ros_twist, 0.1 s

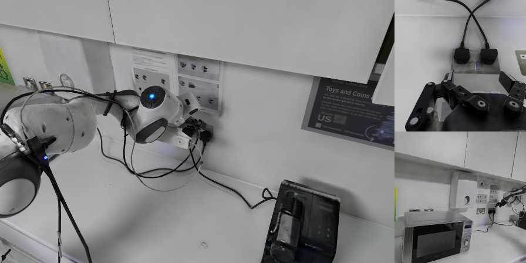R 743 -137 277, 71 0 -71, -1 100 -1, 87. Camera -54 -546 880, 74 36 -57, 44 -90 0

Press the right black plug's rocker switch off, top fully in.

twist: {linear: {x: 0.004, y: -0.001, z: -0.004}, angular: {x: 0.00, y: 0.00, z: 0.00}}
gripper: {position: 0.088}
